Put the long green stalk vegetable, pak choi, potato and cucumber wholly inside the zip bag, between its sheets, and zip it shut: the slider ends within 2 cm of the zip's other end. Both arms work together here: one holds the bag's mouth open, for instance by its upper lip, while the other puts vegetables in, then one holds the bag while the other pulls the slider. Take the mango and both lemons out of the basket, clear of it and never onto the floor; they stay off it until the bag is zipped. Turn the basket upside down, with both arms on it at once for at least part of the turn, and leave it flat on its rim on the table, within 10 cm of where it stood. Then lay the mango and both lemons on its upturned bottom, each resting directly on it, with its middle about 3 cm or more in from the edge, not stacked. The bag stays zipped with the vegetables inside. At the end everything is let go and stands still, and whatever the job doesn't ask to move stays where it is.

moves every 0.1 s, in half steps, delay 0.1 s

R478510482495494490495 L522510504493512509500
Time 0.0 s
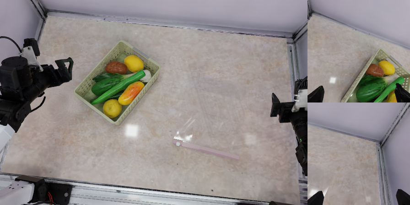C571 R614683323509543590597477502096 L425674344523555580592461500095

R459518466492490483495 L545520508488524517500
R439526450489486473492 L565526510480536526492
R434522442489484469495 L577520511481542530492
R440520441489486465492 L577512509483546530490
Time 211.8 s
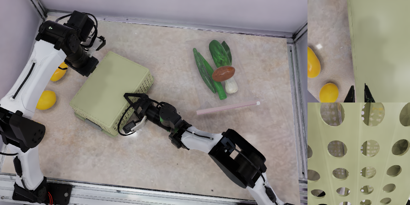C571 R477712327415511552490401505084 L444693346503600509583503444012

R502512500 L527572487482490506500
R502512498496500498514 L516570496486490503500
R502512498496500498513 L508568499490492503500
R506516497491502489511 L504554502494492501500
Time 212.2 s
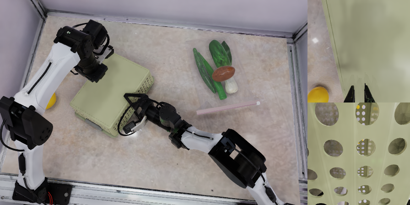C571 R477714327416513552489401507089 L448703343499600501584501445012

R508508497490500481500 L506540503498494500500
R514514495483500469500 L509528507500494498500
R517520490478500460500 L511524505500494498500
R523520488476500456500 L508520503500494498500
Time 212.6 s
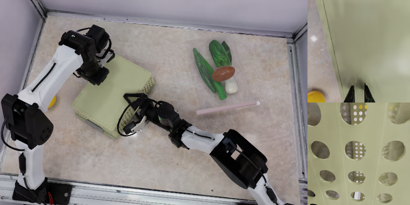C571 R477716326417523551481403513094 L448708343499600500584501445012

R525516488478500456500 L506516503498494498500
R536510480482500464500 L504514502498494498500
R547512471487500469500 L506516501496494498500
R559518462490500475500 L506518499496494498500
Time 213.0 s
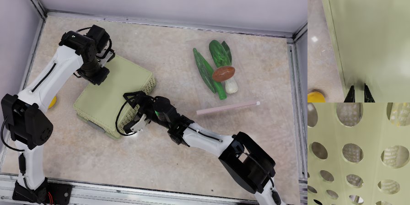C571 R479716326421537549469407521096 L448708343499600501584502446012

R566524457490498481500 L504518500496494498500
R570518457492498483500 L504518500496494500500
R574508455492498485500 L502516500496496500500
R580490452493498487500 L493478507500496498500
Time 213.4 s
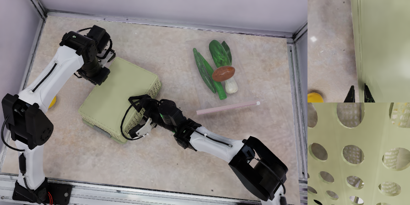C571 R485714321423541549465409522096 L449708343500600500585500447012

R584474452493498489500 L481438512504496498500
R580456454495498490500 L464424522510496497507
R576444456495498492500 L450416525514494497507
R563438464 L441438518510494499506
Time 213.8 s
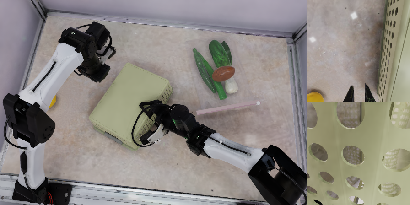C571 R496711314426547547460412525096 L449705345501600501586500448016

R559426464 L435446518510494499510
R555412467505496506500 L438446524514496497510
R547406469509496509500 L444446523516498496507
R547392469511496511500 L440446528514496497511
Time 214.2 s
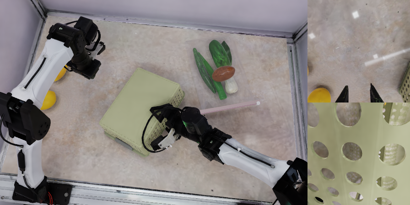C571 R506708308429554545455416531096 L440705348501600501589500454028

R543382472515494513500 L441448530514496499510
R542386474515494515500 L446452527514498499506
R525406484515494515500 L437456532514496499510
R511436491515494511500 L429464533512494499510
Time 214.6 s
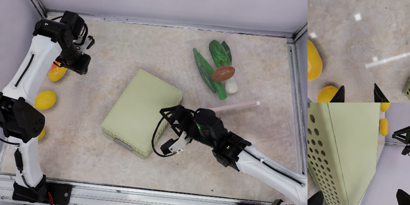C571 R514697304429553546457415531096 L433703352501600504591500458040

R500462496513492507500 L419464540514492499516
R498468500513494507500 L416466544516492500510
R496464502513494509500 L418474544514492501516
R494460503515492511500 L422482544512494501511
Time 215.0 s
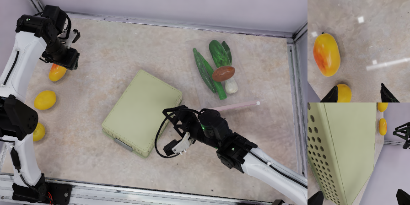C571 R515695303429554545456416532096 L421701357501600507594501465058

R494460503515494511500 L445482535512498501507
R494460505515496511500 L449484533510498501510
R494464505513498509500 L455482528508500501509
R494474505509498507500 L453484533508498501506
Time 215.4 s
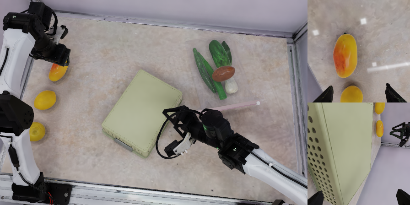C571 R515693303427550546458414527096 L412701361501600509596502471073

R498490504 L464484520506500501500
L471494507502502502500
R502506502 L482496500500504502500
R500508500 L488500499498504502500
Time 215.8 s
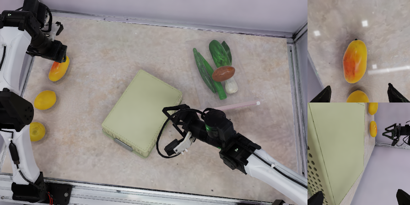C571 R514689304425546547460411524096 L408703365501599511596502473076

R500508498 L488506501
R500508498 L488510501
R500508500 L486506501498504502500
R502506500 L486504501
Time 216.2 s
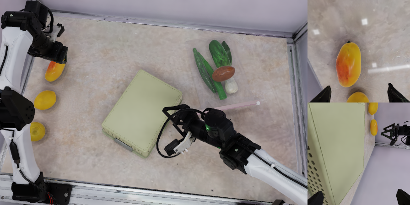C571 R514690304425546547460411524096 L407705365501600508596502473076

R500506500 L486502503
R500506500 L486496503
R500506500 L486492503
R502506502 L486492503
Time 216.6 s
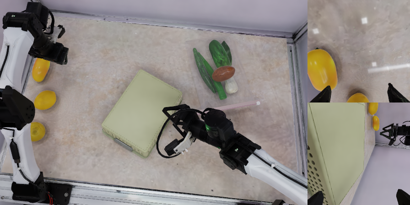C571 R514690304425546547460411524096 L407707365500600507596502473076

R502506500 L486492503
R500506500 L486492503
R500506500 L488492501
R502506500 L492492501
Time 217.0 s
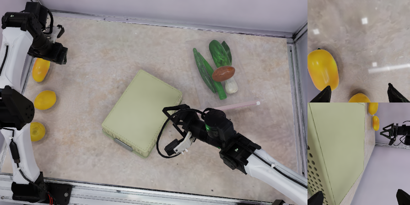C571 R514690304425546547460411524096 L406707365500600508596502472076

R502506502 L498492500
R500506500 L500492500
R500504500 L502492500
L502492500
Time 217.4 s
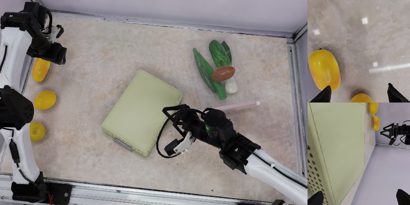C571 R514690304425547546460412524096 L406707365500600508596502471076

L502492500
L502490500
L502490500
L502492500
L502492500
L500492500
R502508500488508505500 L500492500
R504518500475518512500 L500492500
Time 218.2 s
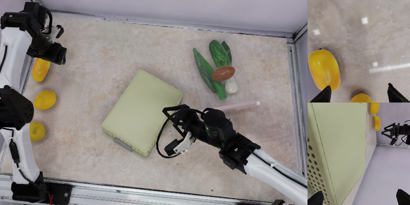C571 R514691304425547546460412525096 L406707365500600508596502471076

R506526497466524517500 L500494500
R510536497460528520500
R508534497458530522500
R504528500458532526500
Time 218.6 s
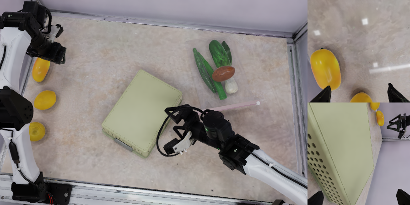C571 R516695303427551546468415543096 L406706365500600509596502471076

R502522502459532528495
R502522502459532528495
R502522500459532528494
R502522500459532528500
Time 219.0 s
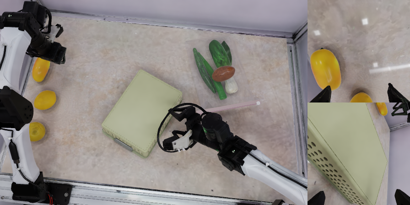C571 R517700302429553546485425564091 L406706365500600509596502471076

R502524500460532528500
R502524500460532528500
R502524502460532528500
R502522502460532528500
